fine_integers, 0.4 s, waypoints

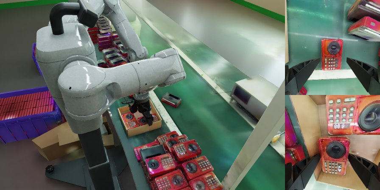R 301 31 41, 14 -15 -98, 4 99 -15, 73. L 329 313 64, -2 14 -99, -9 99 14, 89. Camera -1 -632 878, 28 69 -67, 93 -37 0
30075,3071,4108,445,29916,-2236,7286,32857,31335,6367,1380,-31194,-2153,8856

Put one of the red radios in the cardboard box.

30039,3024,2720,420,29933,-2249,3180,32840,31334,6366,1367,-31193,-2160,8980
